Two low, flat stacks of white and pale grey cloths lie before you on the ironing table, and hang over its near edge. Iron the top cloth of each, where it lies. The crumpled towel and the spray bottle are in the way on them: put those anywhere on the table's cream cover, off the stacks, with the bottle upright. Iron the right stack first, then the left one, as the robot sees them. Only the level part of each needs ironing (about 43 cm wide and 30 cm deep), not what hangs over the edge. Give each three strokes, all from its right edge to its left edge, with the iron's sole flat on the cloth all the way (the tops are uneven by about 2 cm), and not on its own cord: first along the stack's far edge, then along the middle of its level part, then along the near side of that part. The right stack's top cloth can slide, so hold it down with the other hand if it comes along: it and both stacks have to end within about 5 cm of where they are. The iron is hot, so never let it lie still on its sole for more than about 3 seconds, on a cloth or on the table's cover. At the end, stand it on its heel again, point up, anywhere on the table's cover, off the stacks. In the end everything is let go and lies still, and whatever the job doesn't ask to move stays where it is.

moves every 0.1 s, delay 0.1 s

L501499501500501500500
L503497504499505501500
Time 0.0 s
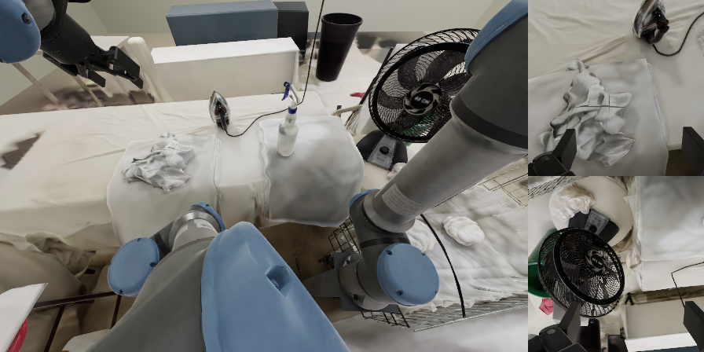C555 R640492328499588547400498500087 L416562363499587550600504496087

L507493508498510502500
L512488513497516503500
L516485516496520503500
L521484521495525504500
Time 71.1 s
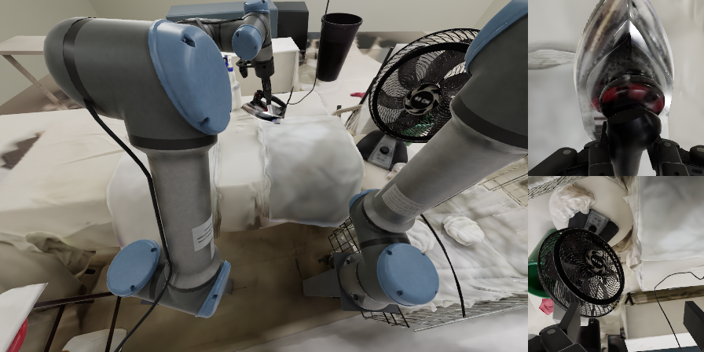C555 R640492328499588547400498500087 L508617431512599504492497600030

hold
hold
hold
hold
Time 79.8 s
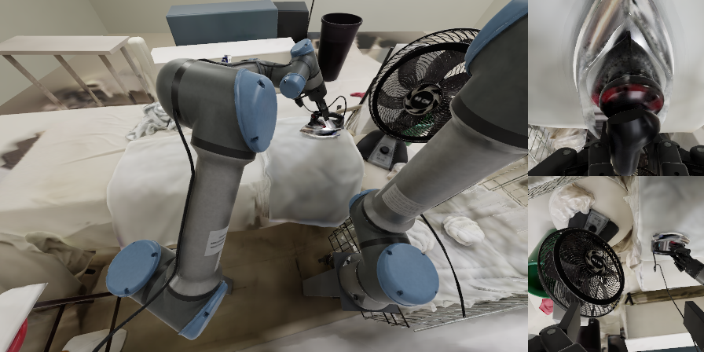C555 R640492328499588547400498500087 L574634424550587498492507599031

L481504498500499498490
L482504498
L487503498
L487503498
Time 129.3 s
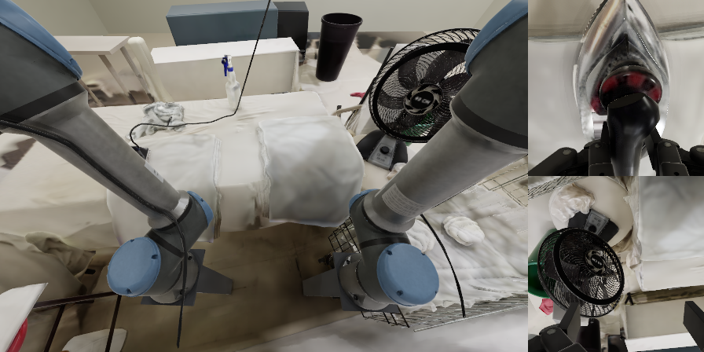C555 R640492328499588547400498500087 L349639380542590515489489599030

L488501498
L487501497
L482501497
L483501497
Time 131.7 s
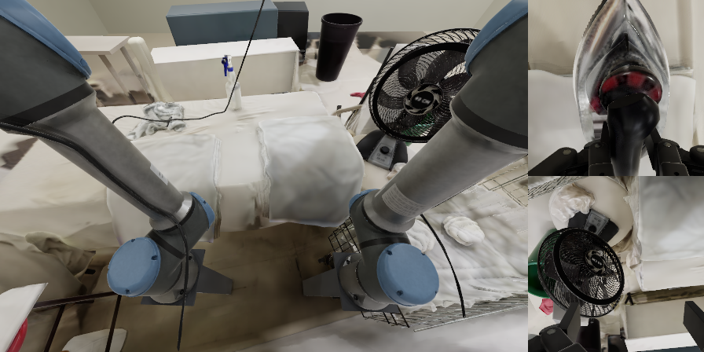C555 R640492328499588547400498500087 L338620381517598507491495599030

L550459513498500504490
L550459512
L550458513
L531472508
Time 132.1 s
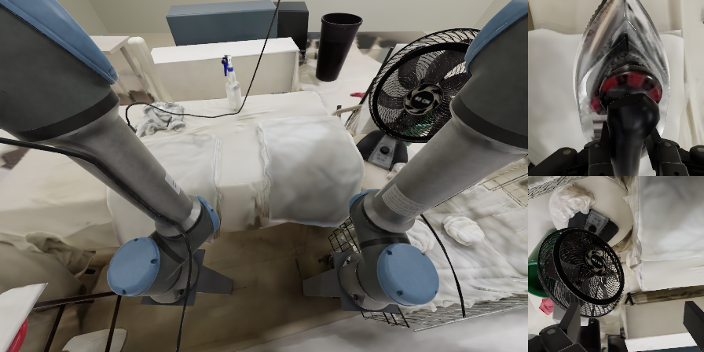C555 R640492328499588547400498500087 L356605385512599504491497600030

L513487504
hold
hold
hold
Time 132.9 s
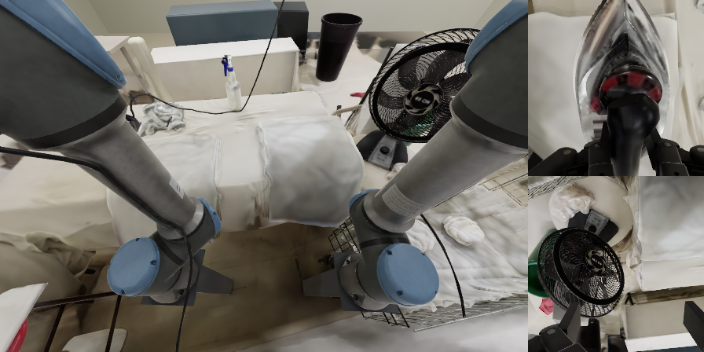C555 R640492328499588547400498500087 L361600387512599504491497600030

hold
hold
hold
L506502500
L522510501501500499490
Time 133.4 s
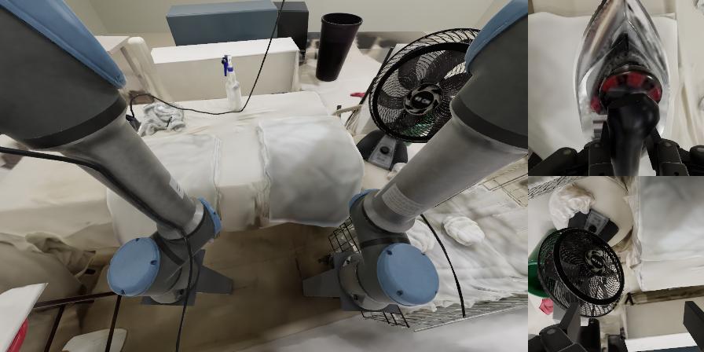C555 R640492328499588547400498500087 L361600387511599504491497600030

L546521500
L569533497503500498490
L584540491503500498490
L594547483504500497490
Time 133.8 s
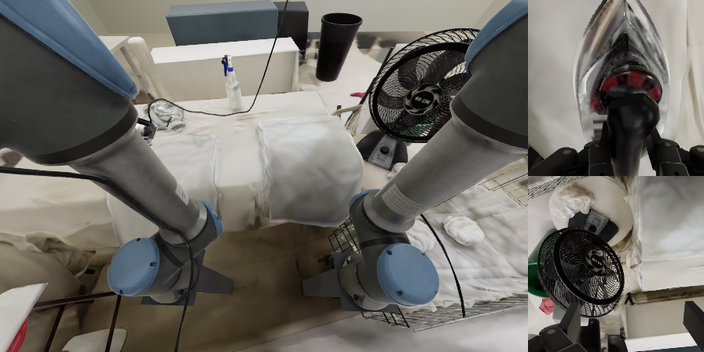C555 R640492328499588547400498500087 L378608386512599506490495599030

L599550475503500497490
L597552468503500496490
L589549464502500496490
L575544463502501496490
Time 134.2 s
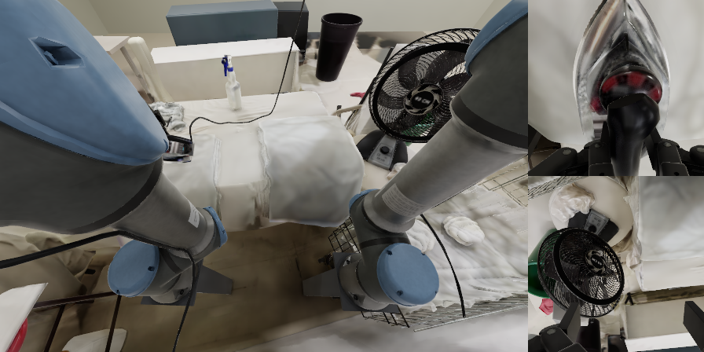C555 R640492328499588547400498500087 L412626376516598511490491599030

L559535467
L537522478
L517510490
L505503497
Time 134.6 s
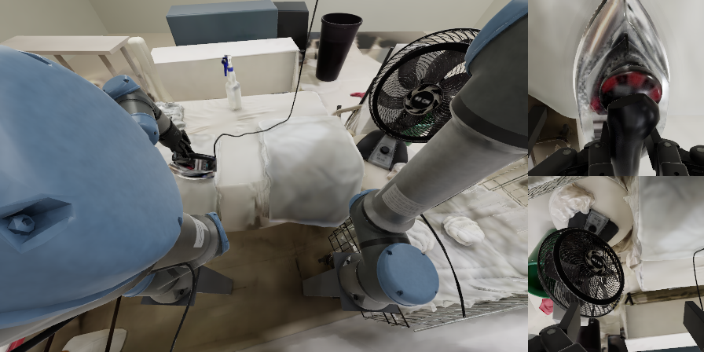C555 R640492328499588547400498500087 L431637366519597512491490599030

L502502499
L501501499
hold
L501501499
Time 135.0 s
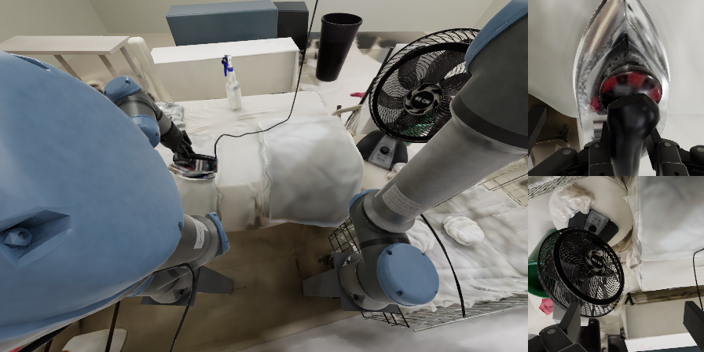C555 R640492328499588547400498500087 L432637366519597512491489599030

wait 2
L504507500501500492490
L506512500501501486490
L505512500501501486490
L505508501501502485490
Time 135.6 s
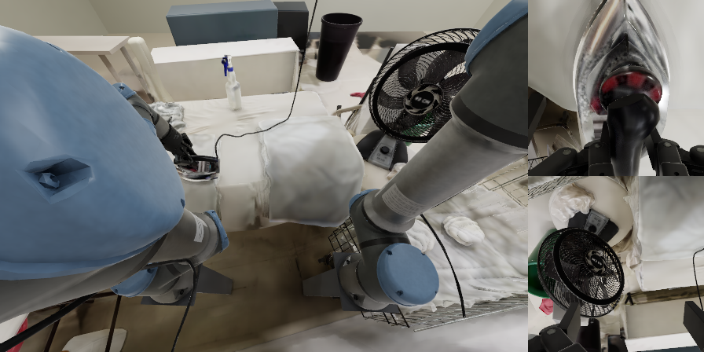C555 R640492328499588547400498500087 L433640366529595513490490599030

L506507500502502483490
L507506500503502479490
L506503500503502480490
L503501500501501487490
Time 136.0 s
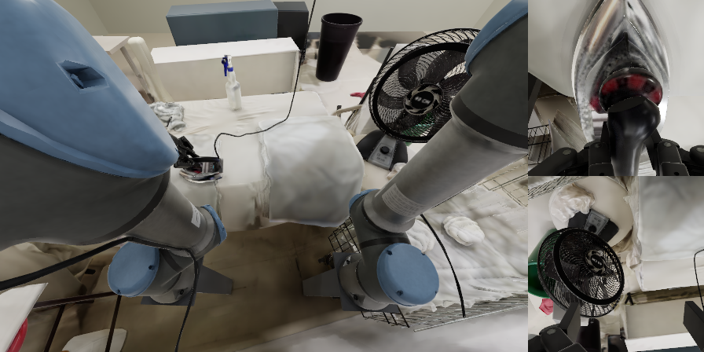C555 R640492328499588547400498500087 L436642366549586514490489599031

L501500501500501494490
L500502501500500500514
L501504501500500500507
L502505500500500500507
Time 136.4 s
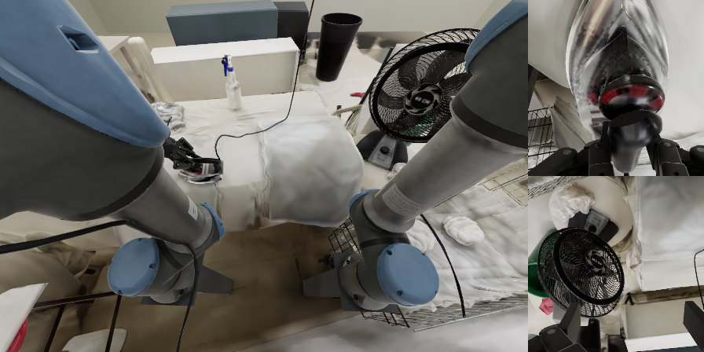C555 R640492328499588547400498500087 L436643366556582514490490599033

L503505500
L503504499
L503503500
L501502499500500500463
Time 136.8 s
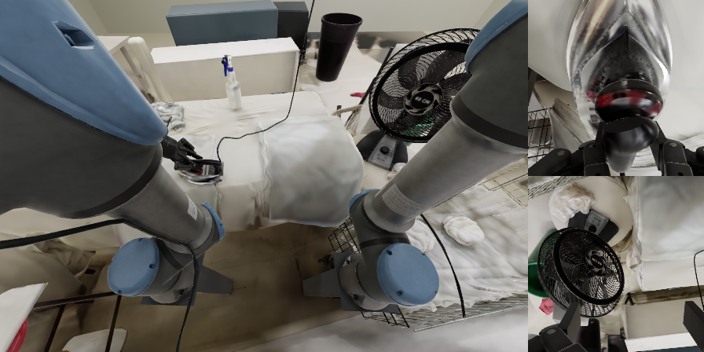C555 R640492328499588547400498500087 L437644366556582514490489599037

L500501499500500500463
L495500499500500502464
L489499499499499505470
L484499499499499506470
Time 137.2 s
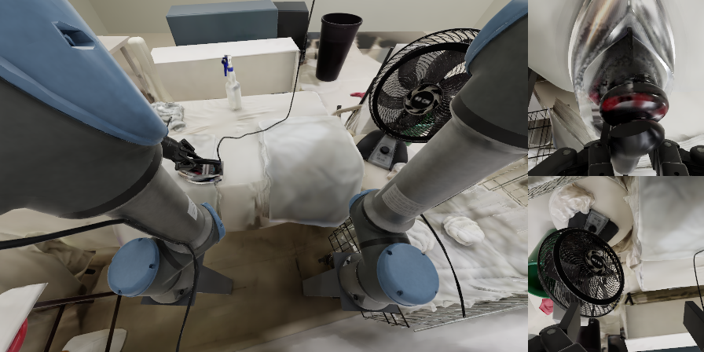C555 R640492328499588547400498500087 L437644366555582514491489599031

L482499499499499504470
L482499499500500502490
L482499498500500502490
L483499498
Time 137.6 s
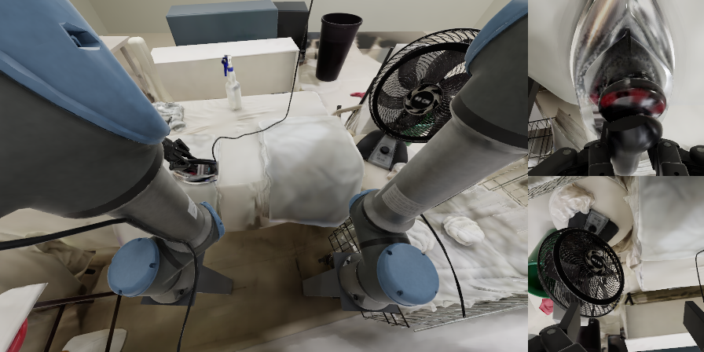C555 R640492328499588547400498500087 L431644365551585514490490599030

L482499498500500502490
L482498499500500502490
L482498499500500503490
L487499499
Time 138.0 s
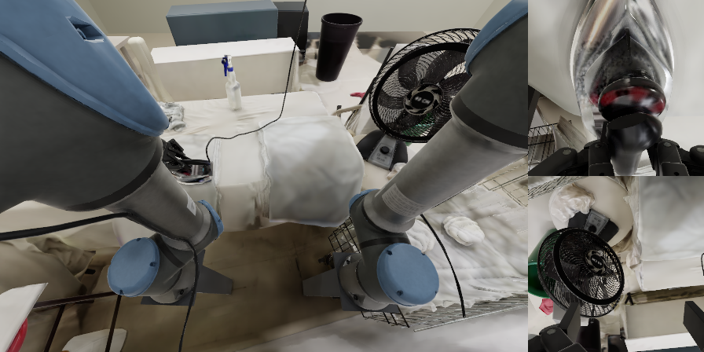C555 R640492328499588547400498500087 L425644365549586514491490599030

L487499499
L486499499499500501490
L482498499499499502490
L483499499
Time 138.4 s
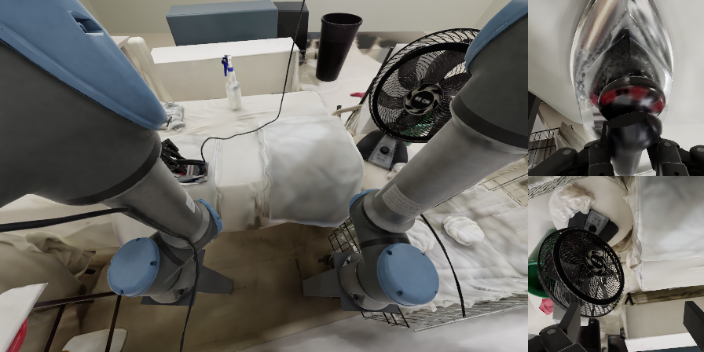C555 R640492328499588547400498500087 L420643364548587513491490599030

L482499498
L482499499500500502490
L482498498
L482498499
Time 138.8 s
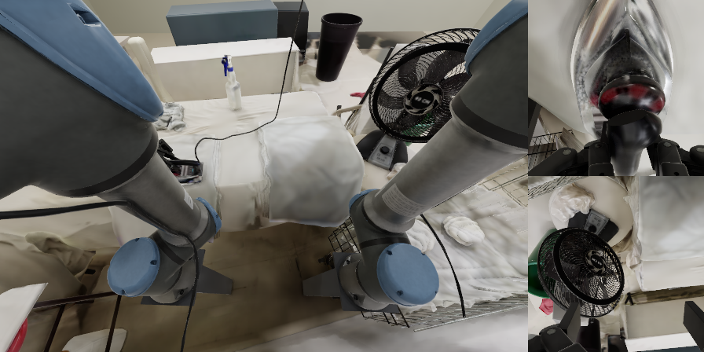C555 R640492328499588547400498500087 L414643364546588513490490599030

L487499499500500501490
L487499499
L486499499500500502490
L482499498
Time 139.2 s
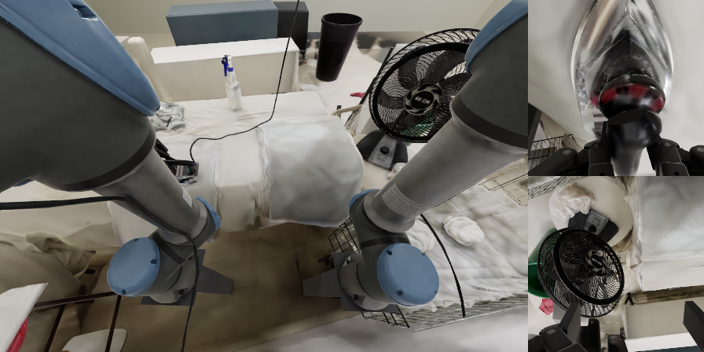C555 R640492328499588547400498500087 L409643363545589513490490599030

L483499498
L482499498499500502490
L482499498
L482499499
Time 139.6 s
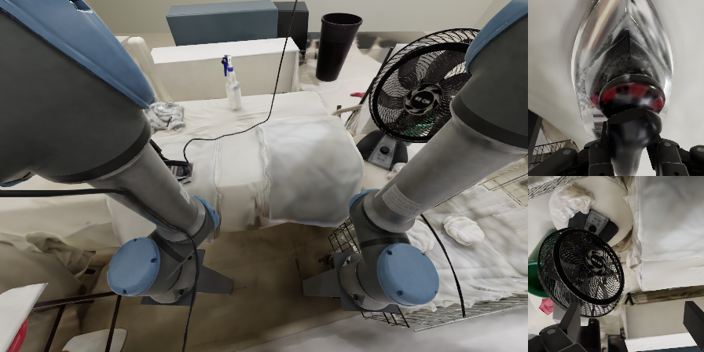C555 R640492328499588547400498500087 L403642363543589513490490599030

L482499499500500501490
L488499499
L488499498
L486499498500500501490
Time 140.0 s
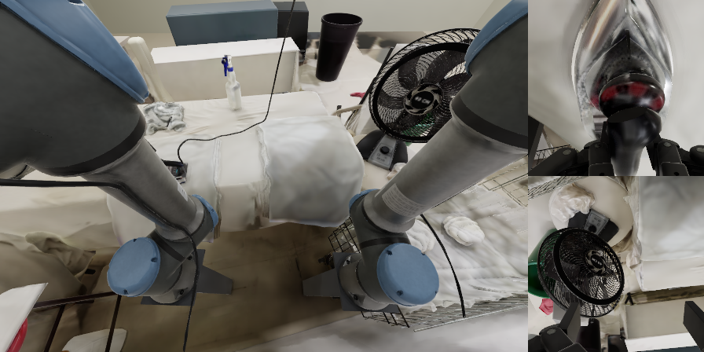C555 R640492328499588547400498500087 L398642362542590513491490599030

L482499498
L482499499500500502490
L482499499
L482499498500500502490
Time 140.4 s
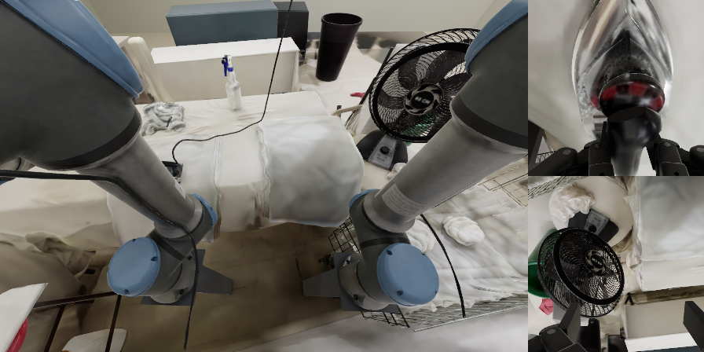C555 R640492328499588547400498500087 L392642362540591513491490599030

L482499498
L482499498500500502490
L487499499
L487499498
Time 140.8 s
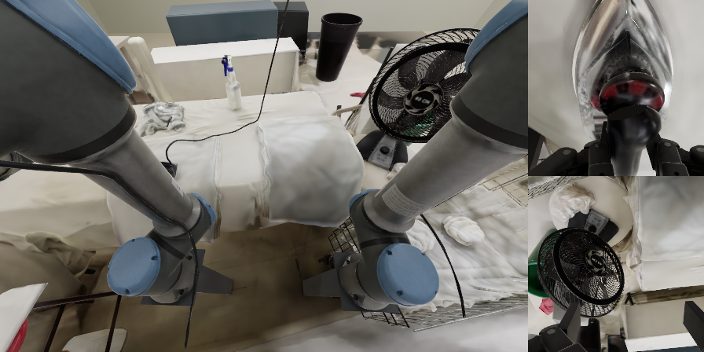C555 R640492328499588547400498500087 L387642361539591513491490599030

L485499498
L482498498
L482499498500499501490
L483499498
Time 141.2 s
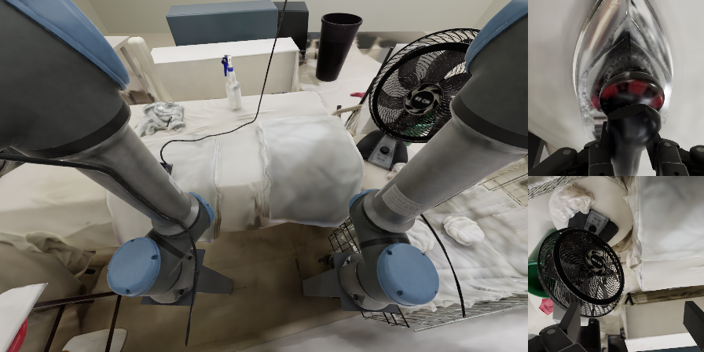C555 R640492328499588547400498500087 L382641360538592513491490599030

L482499498
L482498498500500501490
L482498498
L487499498
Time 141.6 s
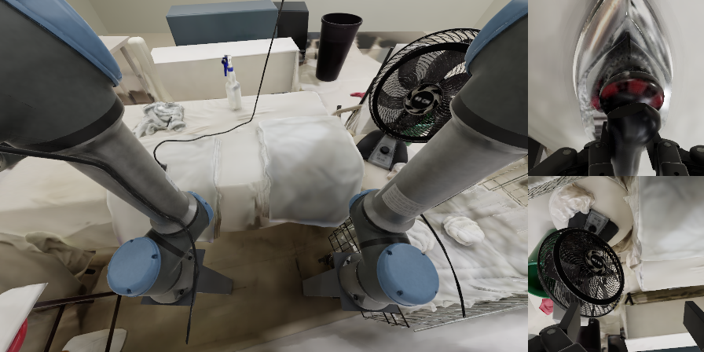C555 R640492328499588547400498500087 L376641360537592513490490599030

L487500499
L487500498
L482500498
L482500497
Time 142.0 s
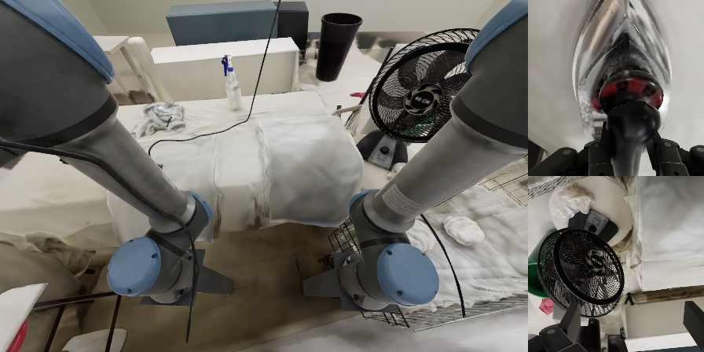C555 R640492328499588547400498500087 L371641359537592513490489599030

L482501498501500499490
L482501497
L482501498
L483500498
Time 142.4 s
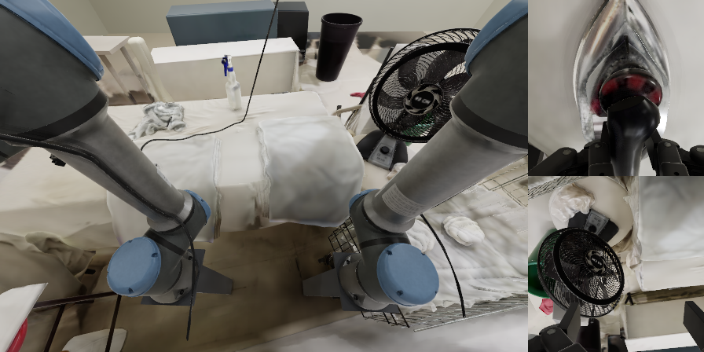C555 R640492328499588547400498500087 L365641359538591514490489599030

L488500498
L488500498500500499490
L486501498501500498490
L482501498
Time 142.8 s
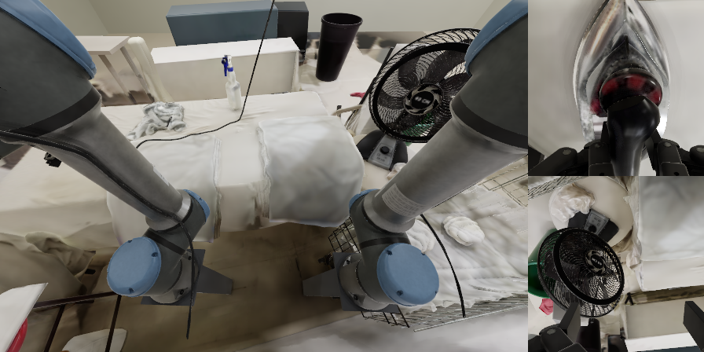C555 R640492328499588547400498500087 L360641358538591514490489599030

L483501498501500498490
L483501498
L483501497500500498490
L483501498
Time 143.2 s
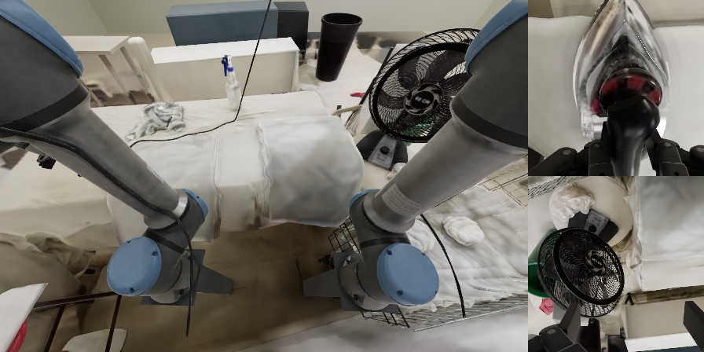C555 R640492328499588547400498500087 L354642357540590515490488599030

L483501498501499498490
L487501498
L487501498
L486501498
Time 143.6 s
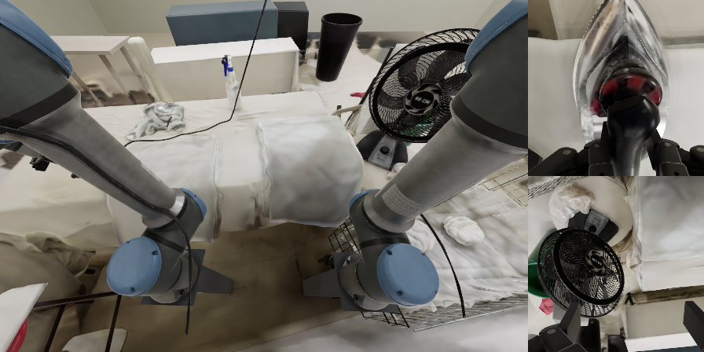C555 R640492328499588547400498500087 L349642357542589516489487599030

L483501498
L483501497
L488501498
L494501498501501495514
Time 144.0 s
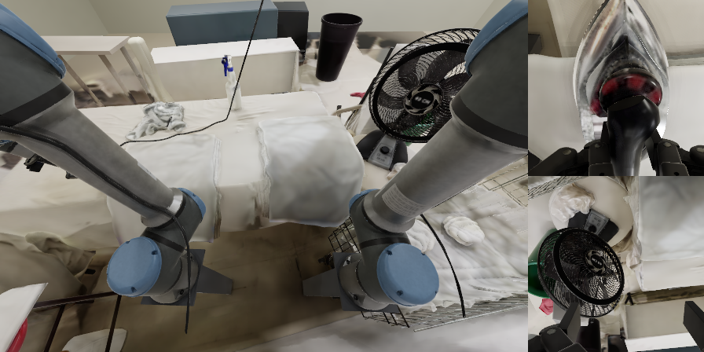C555 R640492328499588547400498500087 L344642356542589517489487599030

L500501499502502490507
L501503500502502487507
L502506500501502487500
L501506500501501490500
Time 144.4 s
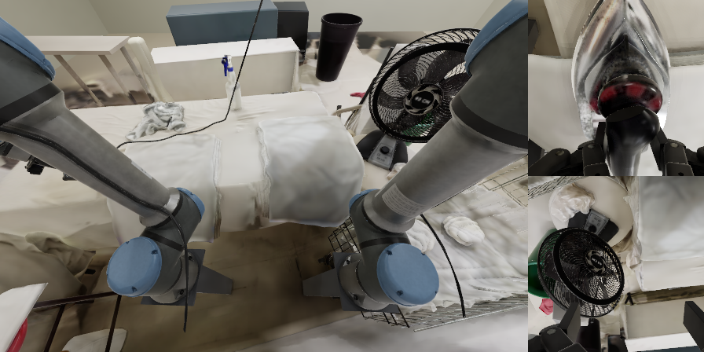C555 R640492328499588547400498500087 L343643356552584517489486598038

L500505500501501493500
L499503500
L499502499
L500501499500500500463
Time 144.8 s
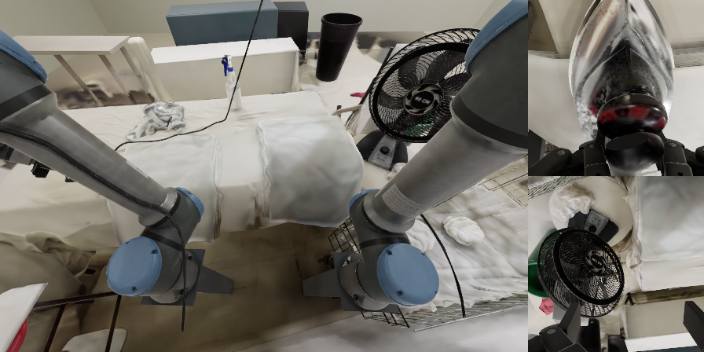C555 R640492328499588547400498500087 L344644356559579517489486598037

L499500499500500500463
L495493499499500504465
L489485499499500508468
L494473502498502515468
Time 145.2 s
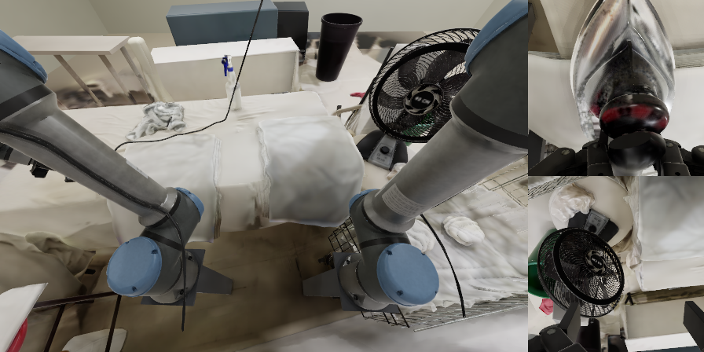C555 R640492328499588547400498500087 L342643356557580517489487599032

L504466507498505519469
L524460516498506522470
L534460523498506522470
L543459529498506521490
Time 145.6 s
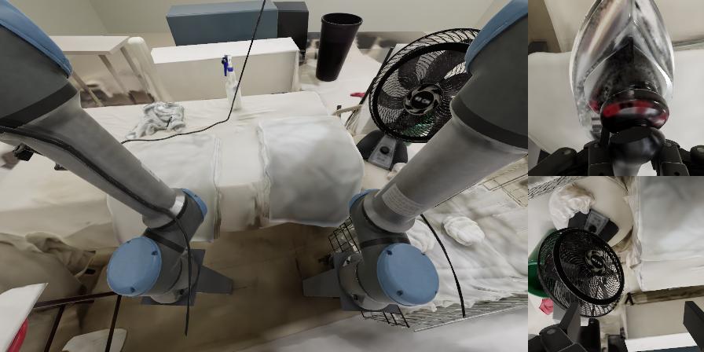C555 R640492328499588547400498500087 L345632359538592512498487599031

L542459529497507521490
L542458529498507522490
L541458528498506522490
L541458528498506522490
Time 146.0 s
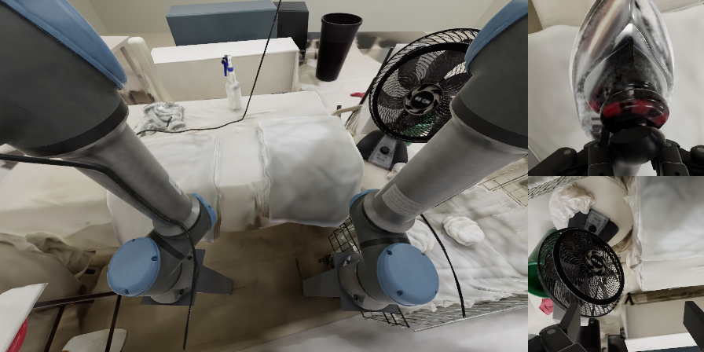C555 R640492328499588547400498500087 L361617369513599507509491599031

L541458528498506522490
L526471519499505514490
L511486509500502506490
L499498501
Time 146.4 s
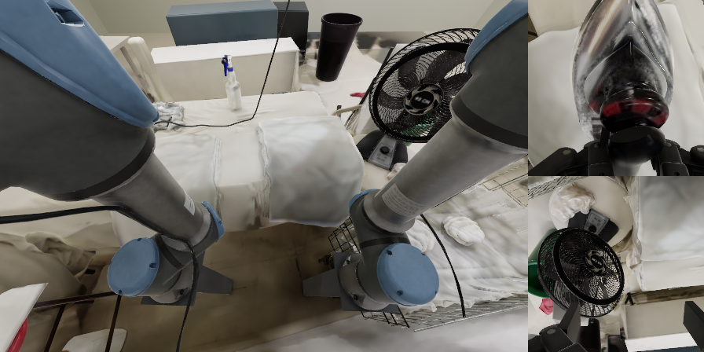C555 R640492328499588547400498500087 L373605378491599505517496598031

hold
L499498501
L499498501
hold
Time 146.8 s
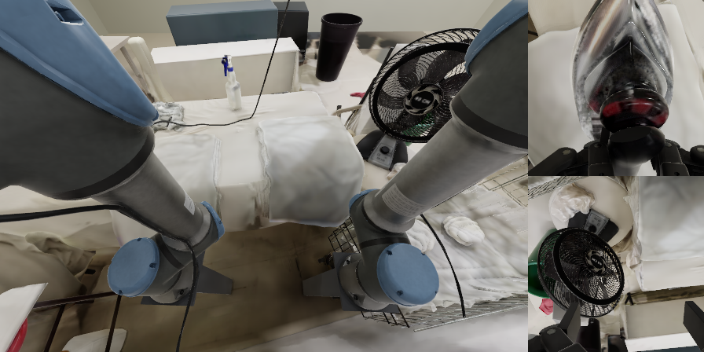C555 R640492328499588547400498500087 L373605378491599505517496599031

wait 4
L500501502
L500503507501502502490
L501506515502505504490
L502511524502508506490
L505515532502510507490
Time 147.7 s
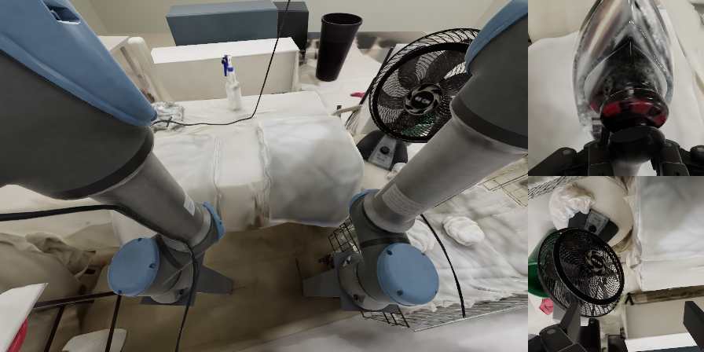C555 R640492328499588547400498500087 L373605381488599508521495598031

L508518539503512508490
L512519544504513510490
L516521549505515511490
L522522553506516512490
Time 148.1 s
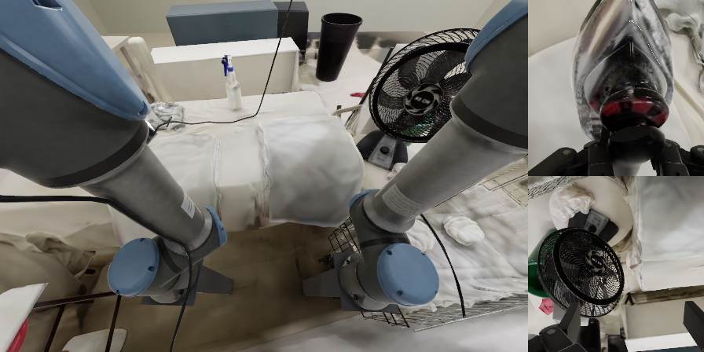C555 R640492328499588547400498500087 L376611396478597515536494593031

L529523555507517513490
L537523556507517513490
L544523555508518514490
L550523552508518513490
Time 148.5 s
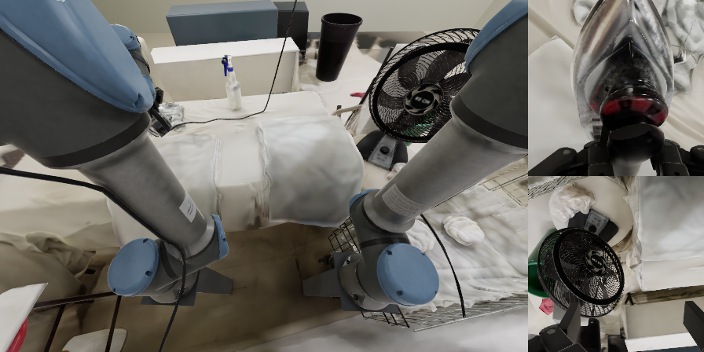C555 R640492328499588547400498500087 L387618416467590529555493583031

L557522547509518513490
L562521542510517513490
L566520536511517513490
L568519529511516512490
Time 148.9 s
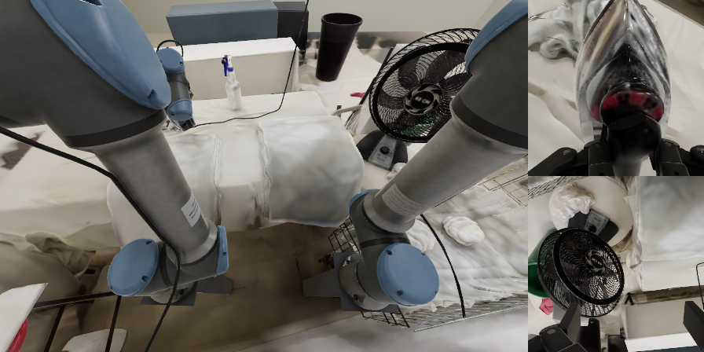C555 R640492328499588547400498500087 L407626434462579548574495568031

L569517522510515511490
L568515515510513510490
L565514509510512509490
L561512503510511507490
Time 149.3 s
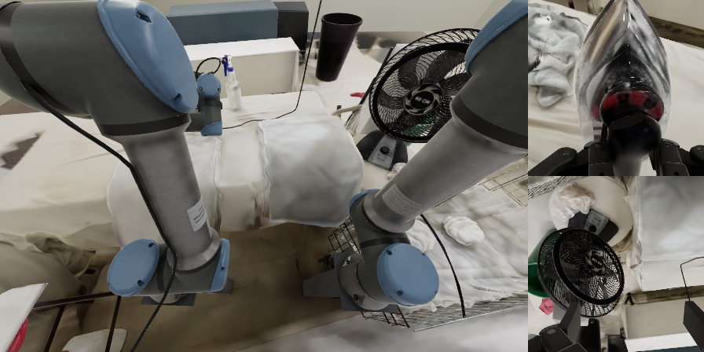C555 R640492328499588547400498500087 L432631442462566565585497552031

L557511498509510506490
L550510495508509505490
L542509493507507505490
L533507493505506504490
